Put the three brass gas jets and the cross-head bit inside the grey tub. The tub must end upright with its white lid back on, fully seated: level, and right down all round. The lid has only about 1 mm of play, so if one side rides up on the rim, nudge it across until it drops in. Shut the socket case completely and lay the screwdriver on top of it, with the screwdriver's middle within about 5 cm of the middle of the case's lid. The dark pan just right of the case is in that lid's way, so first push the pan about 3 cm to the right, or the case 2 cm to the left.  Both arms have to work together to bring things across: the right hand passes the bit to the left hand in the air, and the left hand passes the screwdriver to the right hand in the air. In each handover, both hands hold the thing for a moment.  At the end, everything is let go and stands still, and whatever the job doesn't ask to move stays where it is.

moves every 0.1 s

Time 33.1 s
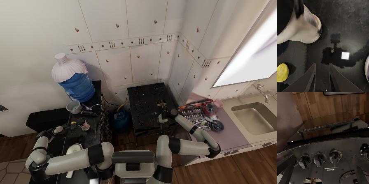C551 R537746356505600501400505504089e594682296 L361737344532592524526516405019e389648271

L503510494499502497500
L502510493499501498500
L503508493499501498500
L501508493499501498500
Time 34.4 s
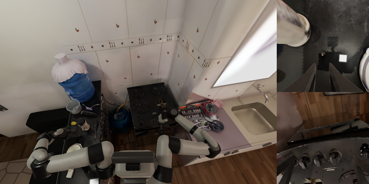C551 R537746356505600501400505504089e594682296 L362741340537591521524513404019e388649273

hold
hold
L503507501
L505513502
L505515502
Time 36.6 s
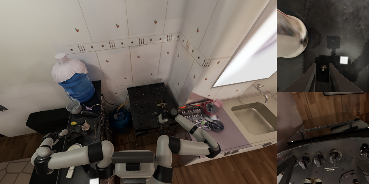C551 R537746356505600501400505504089e594682296 L366750342537590521524513404019e387653276

hold
L500500499500500500495
L500500500500500500495
L500500500500500500491
L500500500500500500492
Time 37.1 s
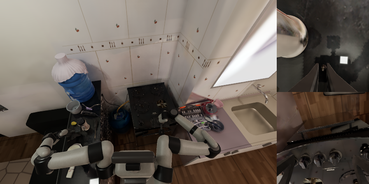C551 R537746356505600501400505504089e594682296 L366750342537590521524513404009e387653276

L500500500500500500494
L500500500500500500495
L500500500500500500495
L500500500500500500495
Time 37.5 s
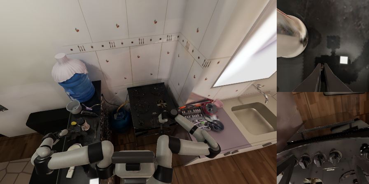C551 R537746356505600501400505504089e594682296 L366750342537590521524513404005e387652276

L500500500500500500505
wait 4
L499494499
L498489499
L490476498501499501500
L482465497501497503500
L474452504503493507500
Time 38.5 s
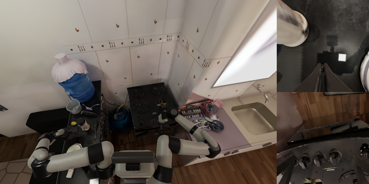C551 R537746356505600501400505504089e594682296 L361742340534592521526512404005e388649272

L470446511504490510500
L474453527505489511500
L477463538504488512500
L489480542503491510500
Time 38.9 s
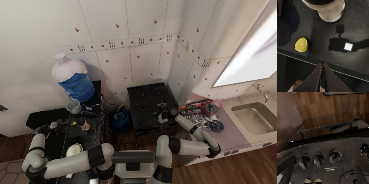C551 R537746356505600501400505504089e594682296 L349725350513595529540522411005e390645268

L498490543503494508500
L499496541503495507500
L500495529503497504500
L499496530503496504500
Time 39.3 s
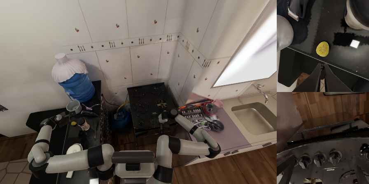C551 R537746356505600501400505504089e594682296 L348724362504595532544527414005e389647273

L495497534502494506500
L497496542503495507500
L502498531503497504500
L499499528502496504500
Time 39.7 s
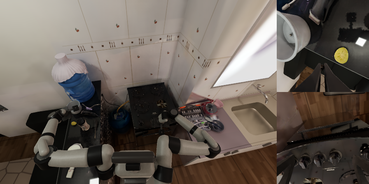C551 R537746356505600501400505504089e594682296 L346724375493594534549533419005e388650282

L493498533502494506500
L496498541503494507500
L503502530502497504500
L501503528501497503500
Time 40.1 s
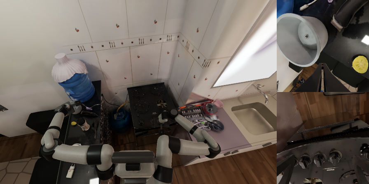C551 R537746356505600501400505504089e594682296 L344724388483592535552538424003e388654291

L492501532502494506505
L493500538502493506500
L503505528501497503500e501517522
L499511525e502521522
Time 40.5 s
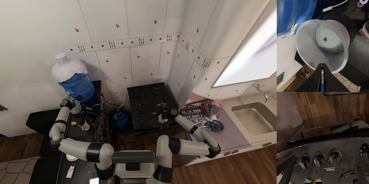C551 R537746356505600501400505504089e594682296 L341723399473589536554545429003e389659301

L486518521
L486520518
L501525515499502498500
L506526512500503498500
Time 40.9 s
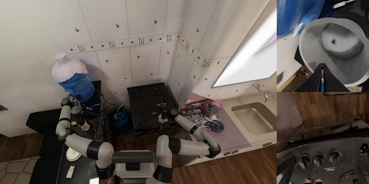C551 R537746356505600501400505504089e594682296 L335730406472590534555544429003e391668310

L503525507
L499515503
L501510503
L502509505
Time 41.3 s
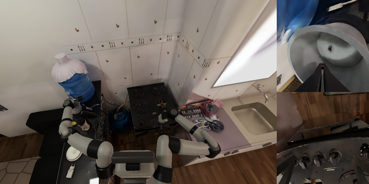C551 R537746356505600501400505504089e594682296 L335736406473590534555543429003e392671313

L501511504
L501511503
L502509503
L502507503
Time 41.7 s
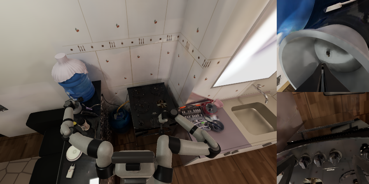C551 R537746356505600501400505504089e594682296 L335740407473590534555543429003e393674314

L502508503
L501508503
L502505503
L502502503501501499514
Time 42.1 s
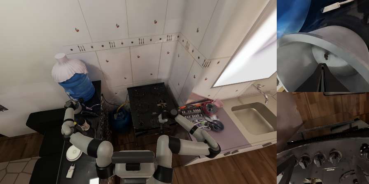C551 R537746356505600501400505504089e594682296 L335742407473590534555543429005e393675315

L502500503501501499513
L501500502501501500508
L502501502
L502501502
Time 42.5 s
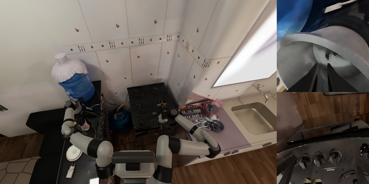C551 R537746356505600501400505504089e594682296 L334742407473590535555544429014e393675315

hold
hold
hold
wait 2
L501486499
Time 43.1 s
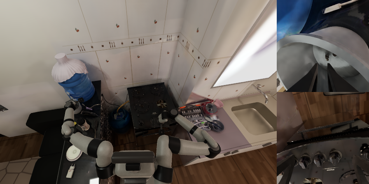C551 R537746356505600501400505504089e594682296 L335742407473590535554544429014e393674315

L502472498
L500461496
L496455494
L505463483
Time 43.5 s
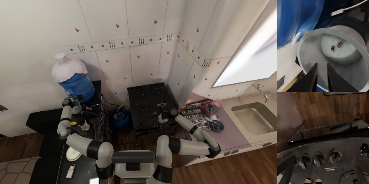C551 R537746356505600501400505504089e594682296 L338729406474590536553544428014e391668310

L515469474
L521478475498504501500
L521481480498508503500
L514489489499505502500
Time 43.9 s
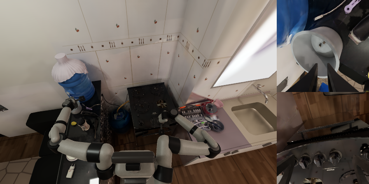C551 R537746356505600501400505504089e594682296 L348723399476591535547542422014e389658298

L519494494499508502500
L527497493497513503500
L522497495497511503500
L521494495498511503500
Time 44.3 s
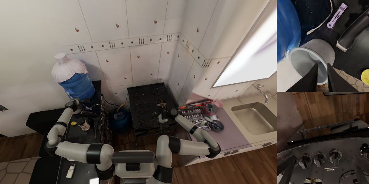C551 R537746356505600501400505504089e594682296 L358723397479591536533541415014e388655294

L525495490497514503500
L521497492497510502500
L519496490497510503500
L523497484496514504500
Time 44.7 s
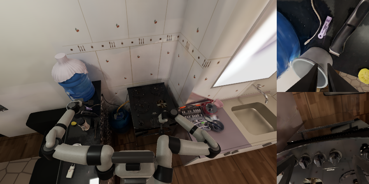C551 R537746356505600501400505504089e594682296 L366722395481591536519540410014e388653291

L520498486496511502500
L516496486497510503500
L519497480496514504500
L525498474495517504500
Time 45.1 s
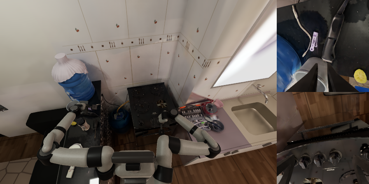C551 R537746356505600501400505504089e594682296 L378723388486593535495534406014e389650284

L523497473495517504500
L510496482497509503500
L508496480497509503505
L515498474496513504505
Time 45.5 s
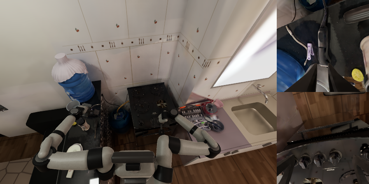C551 R537746356505600501400505504089e594682296 L386722380488594533476529408017e389647278

L513499478497510502500
L511497480497510503500
L514498474497514504500
L512499479497510503500
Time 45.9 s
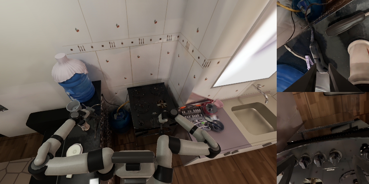C551 R537746356505600501400505504089e594682296 L393723371491595530458524412018e390645271

L509500479497510503500
L512501473497514504500
L514507466495517504500
L510508468496517504500
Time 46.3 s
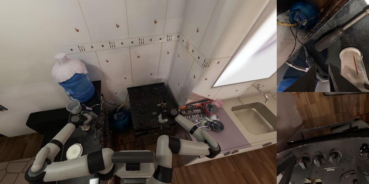C551 R537746356505600501400505504089e594682296 L398725361493596527441517421018e391644265

L506510469497517504500
L505512467496517504500
L501515468496516503500
L499516469497516503500
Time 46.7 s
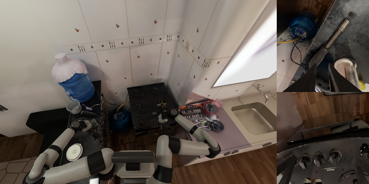C551 R537746356505600501400505504089e594682296 L401730348495597523422510438018e393643260

L498511480498509503500
L499510481497509502505
L499511480498511502505
L498514478497510502500
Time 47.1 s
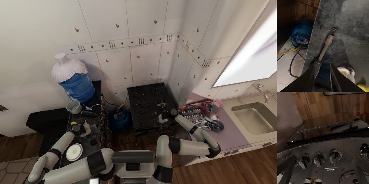C551 R537746356505600501400505504089e594682296 L400736339495598520412505453022e394643256

L499508487498505501500
L499505491499504501500
L499507489499506501500
L500508487498505501500
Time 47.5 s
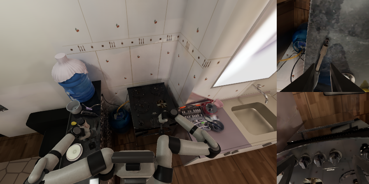C551 R537746356505600501400505504089e594682296 L400739334495598518408502461022e395643255

L500505490499504501500
L500505491499504501500
L499505492499503501500
L500504493499503501500
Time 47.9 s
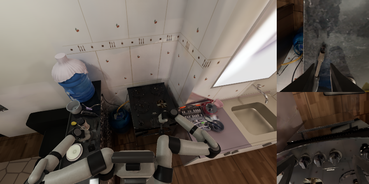C551 R537746356505600501400505504089e594682296 L400741332494598517406500466022e395643254

L500504492499503501500
L500503493
L500502496
hold
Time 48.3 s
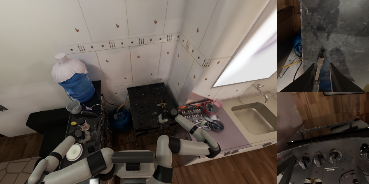C551 R537746356505600501400505504089e594682296 L400742330494598517405500468022e395643254

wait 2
L500508500
L500513501
L500515501
L500510503
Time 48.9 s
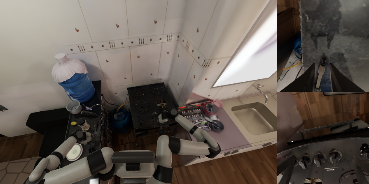C551 R537746356505600501400505504089e594682296 L401746329495599516405500469022e394644256

L498508503
L498508503
L497509503
L498509503
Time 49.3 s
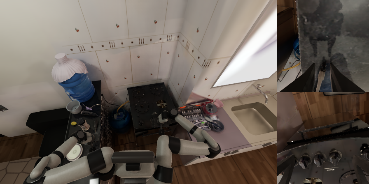C551 R537746356505600501400505504089e594682296 L401749329494599516405500469022e394645258

L498506503
L498505502
L498505503
L498504503
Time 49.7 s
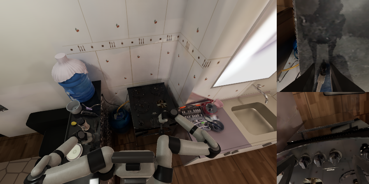C551 R537746356505600501400505504089e594682296 L401751330495599516405500469022e393645259

L498502502
L497501502
L497501502
L498501502
L498501502
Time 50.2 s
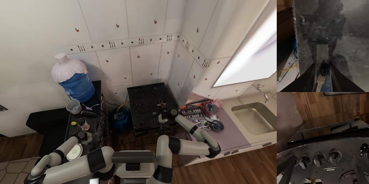C551 R537746356505600501400505504089e594682296 L401751330494599516405500468022e393645260

hold
hold
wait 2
L500500500500500500495
L500500500500500500495
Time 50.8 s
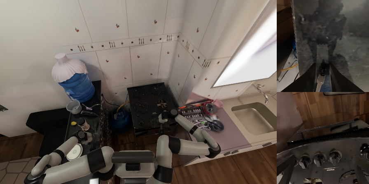C551 R537746356505600501400505504089e594682296 L400751330494598516405500468019e393645260

L500500500500501500490
L500500500500500500491
L500500500500500499493
L500500500500500500495
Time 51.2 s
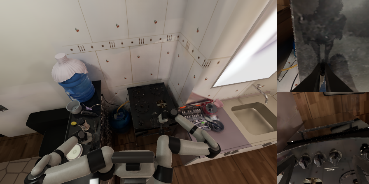C551 R537746356505600501400505504089e594682296 L400751330494598517405500468007e393645260

L500500499500500500495
L501500499500500500495
L501500499500500500495
L500500499500500500495
L500500500500500500505
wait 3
L500495499
L500489499
L496478500501498500500
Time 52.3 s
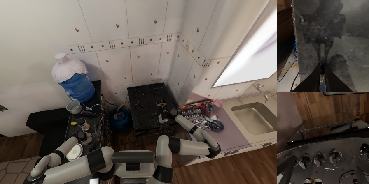C551 R537746356505600501400505504089e594682296 L400749329495599516405500468006e393645258

L492469502501495499500
L480466511504489499500
L471470515506484498500
L464473516506481498500
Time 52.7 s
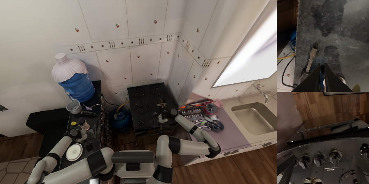C551 R537746356505600501400505504089e594682296 L394738333496598520412506452006e396643253

L464472517506480498500
L467472518506481498500
L466472518507481498500
L465472518507481498500
